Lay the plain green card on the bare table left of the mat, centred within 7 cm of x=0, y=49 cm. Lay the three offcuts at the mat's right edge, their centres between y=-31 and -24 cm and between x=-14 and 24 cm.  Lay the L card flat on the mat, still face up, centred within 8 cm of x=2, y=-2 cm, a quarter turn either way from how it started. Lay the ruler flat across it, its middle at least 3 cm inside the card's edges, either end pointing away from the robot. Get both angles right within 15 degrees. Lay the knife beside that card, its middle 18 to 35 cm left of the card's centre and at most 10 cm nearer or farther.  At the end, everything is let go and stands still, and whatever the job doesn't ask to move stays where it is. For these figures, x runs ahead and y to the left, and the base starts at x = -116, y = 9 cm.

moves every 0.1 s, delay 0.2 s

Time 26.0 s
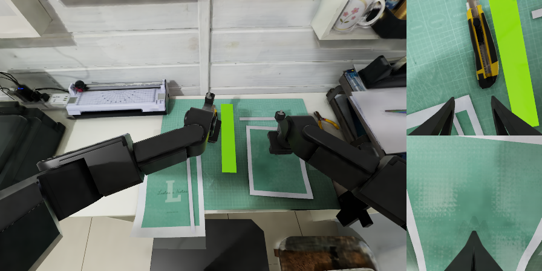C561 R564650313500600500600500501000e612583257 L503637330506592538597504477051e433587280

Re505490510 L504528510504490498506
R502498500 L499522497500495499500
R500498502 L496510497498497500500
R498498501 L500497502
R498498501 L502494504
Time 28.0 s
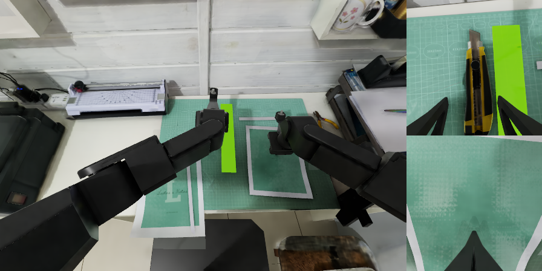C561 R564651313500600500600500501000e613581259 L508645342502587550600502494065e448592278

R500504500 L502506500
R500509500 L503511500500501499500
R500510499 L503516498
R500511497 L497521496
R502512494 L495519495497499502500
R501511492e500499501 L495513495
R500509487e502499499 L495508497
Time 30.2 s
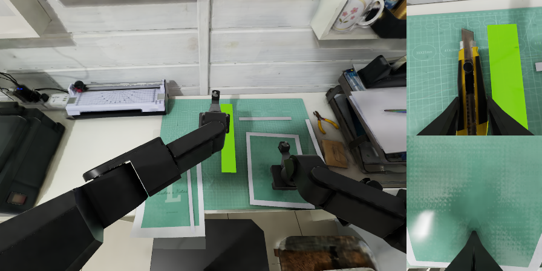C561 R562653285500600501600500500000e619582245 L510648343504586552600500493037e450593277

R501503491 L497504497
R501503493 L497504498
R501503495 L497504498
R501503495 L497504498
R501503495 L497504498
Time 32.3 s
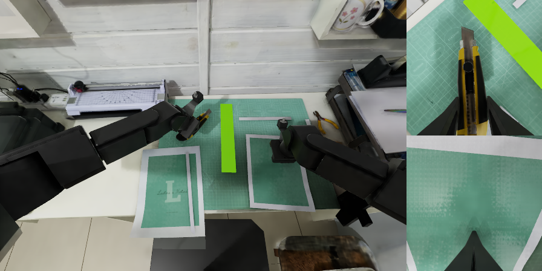C561 R566653306500600500600500500000e616580257 L490641335536587533569499428036e412576278

R500507504 L456497505503524502490
R500507503 L459503503502524503490
R500507504 L474514505502521504490
R500506504 L487520507502519503490
R501506504 L496519507501510502490
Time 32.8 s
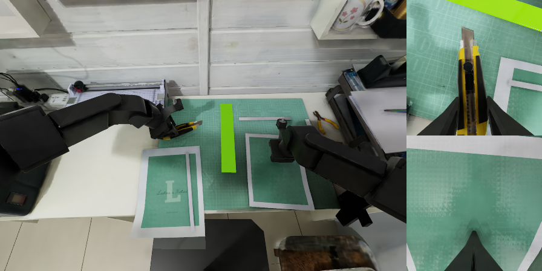C561 R565653307500600501600500500000e615579258 L474641332549586513526500404036e401564280

R501506503 L503514507
R501506503 L503505504
R500506503 L500501502
R501506503
R500506503 L500499502
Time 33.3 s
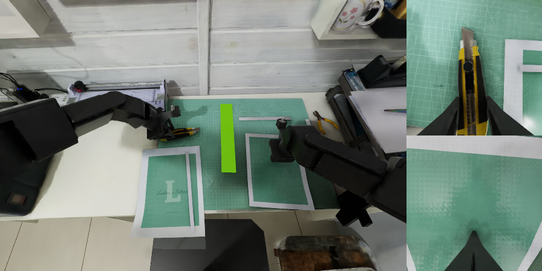C561 R565653307500600501600500500000e615579258 L472648333550587508514500401036e405563285

R500506503 L501499502
R500506503
R500506503
R500506503
R500506501 L501498500
R500506499 L500496500
R500506494 L501496500
R499506488 L501496499
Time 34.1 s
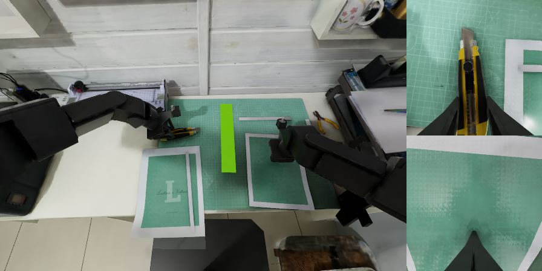C561 R565653307500600501600500500000e615579258 L472648333549587508514501401036e405563285

R498506480 L501496499500501499521
R495506473 L500497499500501499521
R497507469497500500500 L501497500500501499519
R498506470 L501496501
R498506469497499500500 L501496501
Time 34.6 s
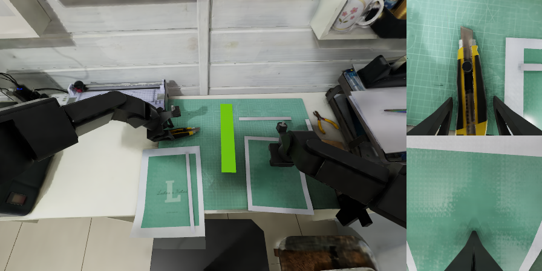C561 R564653303499600503600501499000e616580255 L472648333548587508514501401054e405563285

R498506468497499500500 L501497501
R499506469497499499500 L502498500
R499506471497499499500 L502498500
R499506474 L501498500
R499506476 L501498500
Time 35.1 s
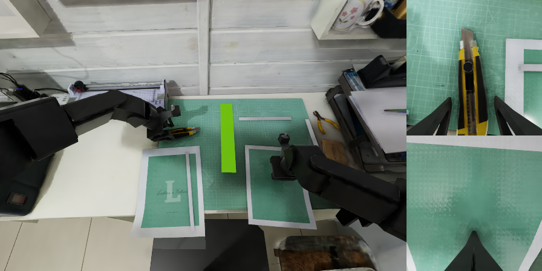C561 R563653292499600502600501498000e618581249 L472648333549587508514501401056e405563285

R500506480
R500506484
R501506488
R501506491
R501506492
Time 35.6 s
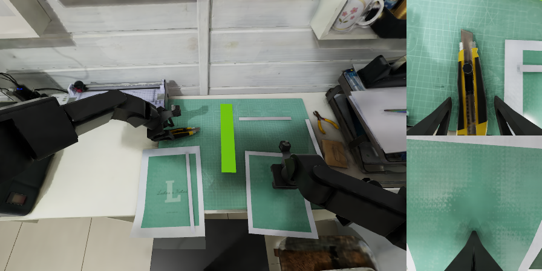C561 R562653287499600502600501499000e619581246 L472648333549587508513501401056e405563285

R501505492
R501505492
R501506492
R501506492
R501505492
R501494493
R501482493
R487470497500498500514
R472461504503498501506
R444471507504496503507
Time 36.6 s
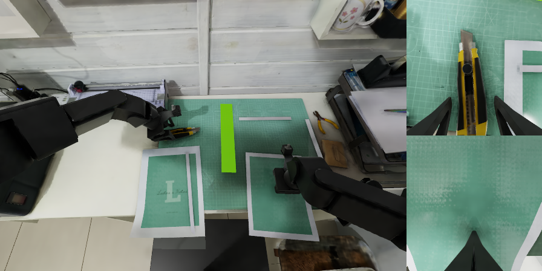C561 R563652282501600497600499498000e620580246 L472648333549587508513501401056e405563285

R423485505503495505500
R411495499500493505510
R420497501501494502508e431514554
R428500505502496500511e429505553
R430501504502496499508
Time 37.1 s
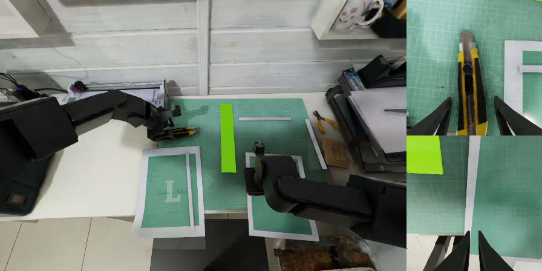C561 R536642279499600498600501502012e601587263 L472648333549587508513501401056e405563285

R427501502501496499511
R427501502501497499507
R437509506502499499510
R447515504501499498508
R471522501500500498507
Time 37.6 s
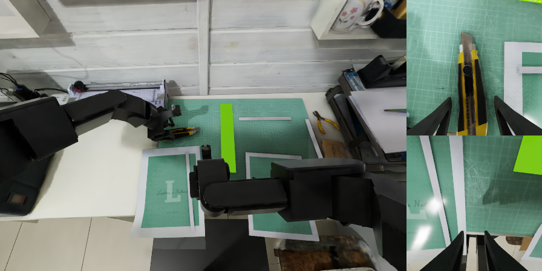C561 R500642278498600499600502508028e568592277 L473647333550586508513502401056e405562285

R489526502
R501517502498502499500e499504492
R503507504498502498500e499497503
R501498508
R501498511
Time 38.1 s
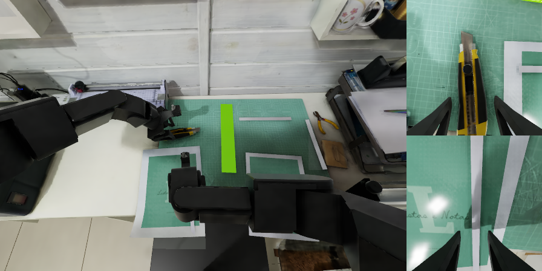C561 R488651276498600498599502510035e556597271 L473647333550586508513502401056e405563285

R501498510
R501498510
R500498507
R500499503
hold
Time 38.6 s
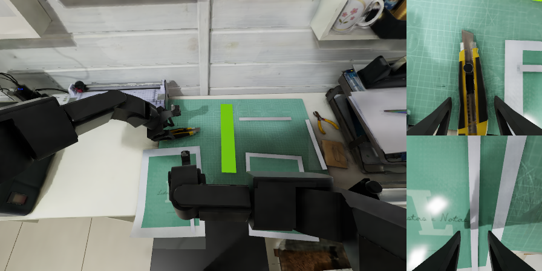C561 R489651278499600498599501510035e556596272 L472648333550586508513502401056e405563285

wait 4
R499501501501500501500
R498504501502500501500
R499507498
R500509494
R501509493
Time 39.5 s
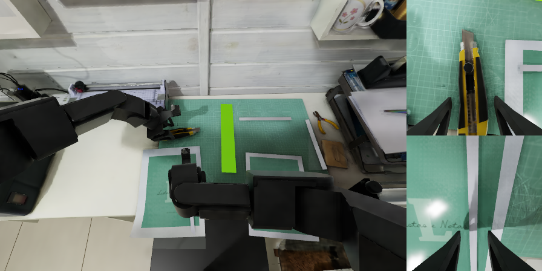C561 R489651280499600502599500510035e556596272 L472648334550587508513502401056e405563285

R500508494
R500509494
R500500500500500500500
R500500500
hold
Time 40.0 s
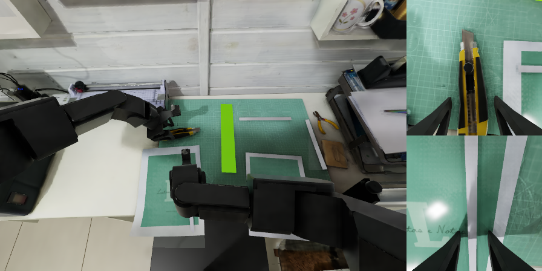C561 R489654281499600503599501510035e556598269 L472648334550587508513502401056e405563285

R499501498
R500502498500500500472
R500503498500500500472
R500503497499500500485
R500502498
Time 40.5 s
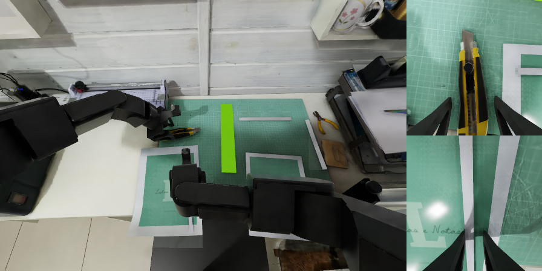C561 R489654281499600503599501510023e556598269 L472648334550587508513502401056e405563285

R500502498
R500502498
R501502498
R501502498
R501502498
R501502498
R502490498 L497488500
R502478498 L494476499
R512467508 L497459490
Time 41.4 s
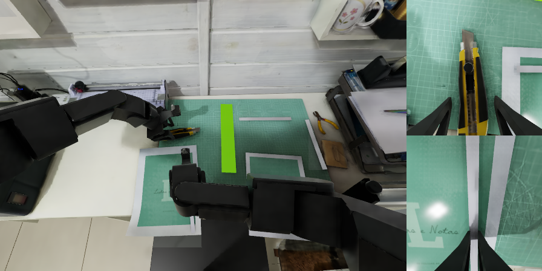C561 R489654281499600503600501510009e557597271 L472648333549587508513501401056e404562284

R520459518502498504500 L501447485
R544473529502500502500 L516450470507503498494
R558488532502500502500e562481511 L528458460510504498494
R564494532500503502500e567482502 L543473445518508497495
R563490535 L548486440526509498500e492529466
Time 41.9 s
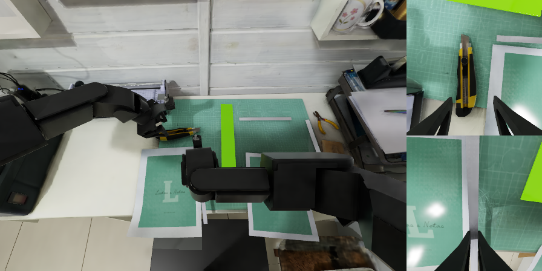C561 R501644288500600502600499509009e567589280 L470631327546588513517505402052e395558278

R558488537502502502500 L553488432524508497500e501538466
R559490534501502502500 L554487435525508497500
R561491535501503502500 L554486439525508497500
R563492537501504501500 L556490436523508496500
R564494537501504500500e541471494 L553495435523508497500
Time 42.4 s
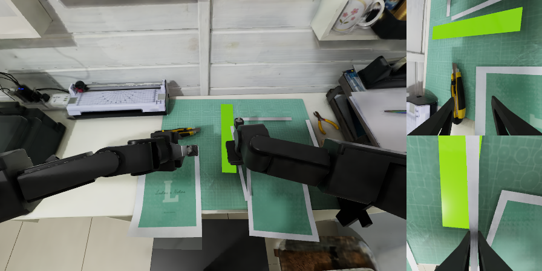C561 R532644304500600500600500508009e596581277 L486627306543574552507555417049e393571263

R568496539501504498500e536470495 L548500438522507498500
R571494540501504497500 L546506441522506498494
R569496538500505499500 L542515445522505500494e538540461
R569497538501505499500 L537529447522504503500e540535460
R571496539501506498500 L534533449523502503500
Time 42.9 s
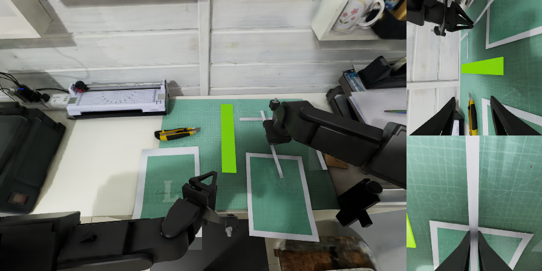C561 R562643321499600500600501507009e614569273 L510623280552538577501590456044e408592249

R571496538501505498500 L530542456522503504500
R571497538501505498500 L525548463520503505500
R550513524500506498500 L514555477511502506500
R530528512500506499500 L509559485501501505500
R507529502 L502548493499500504500
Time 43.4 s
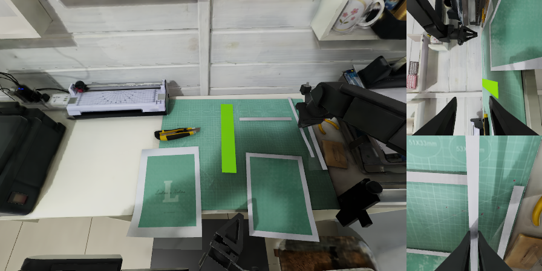C561 R593644338500600500600500504009e619561273 L525636260555502584500600497042e428605235

R493524498 L502538495499501503500
R494513496 L501519496
R497505496 L501509496
R498502497 L502500496
R497502497 L502499497
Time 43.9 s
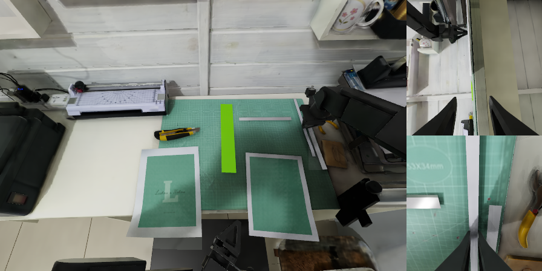C561 R599652341501600501600499499009e615563276 L526654258555504584496600498042e438609234

R497502497 L502499496
R496501497 L502499496
R496501497 L502499497
R496500499 L502499498
R497499500 L501499500
L502499500
L501499500
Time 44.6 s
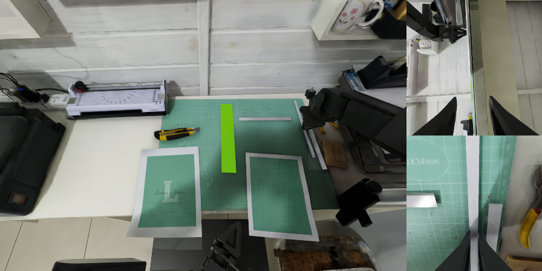C561 R599653340501600500600499499009e615564276 L526654257555505583496600497042e438609233

hold
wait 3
R499499500500500500510
R499499500500500500510
R498499500500500500507
hold
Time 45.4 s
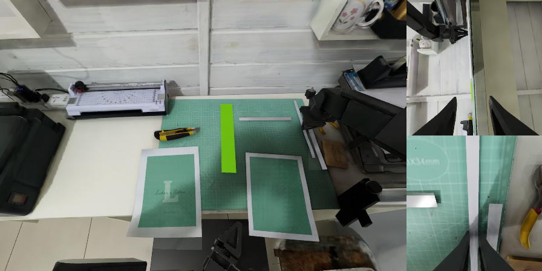C561 R599653340501600500600499499011e615564276 L526654257555504583497600497042e438609233

hold
hold
R498487501 L511500498
R496474501 L522500497
R488470506501489500500 L530498496
R490472510502481500500 L529497496
